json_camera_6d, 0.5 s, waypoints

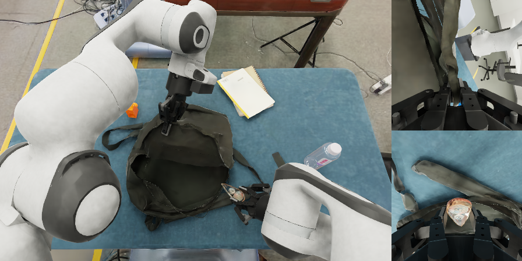R 138 205 749, -48 -7 88, -66 69 -31, 35. L -80 -7 684, -30 91 28, -43 14 -89, 8. Camera 861, -1 -39 -92
{"right": {"position": [0.138, 0.205, 0.749], "rotation": [0.580, 0.725, 0.372, -0.659, 0.686, -0.310], "gripper": 0.035}, "left": {"position": [-0.080, -0.007, 0.684], "rotation": [0.852, 0.393, -0.346, -0.427, 0.137, -0.894], "gripper": 0.008}}

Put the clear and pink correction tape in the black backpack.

{"right": {"position": [0.068, 0.172, 0.775], "rotation": [0.482, 0.816, 0.320, -0.790, 0.562, -0.244], "gripper": 0.000}, "left": {"position": [-0.081, -0.007, 0.685], "rotation": [0.851, 0.397, -0.344, -0.426, 0.138, -0.894], "gripper": 0.000}}
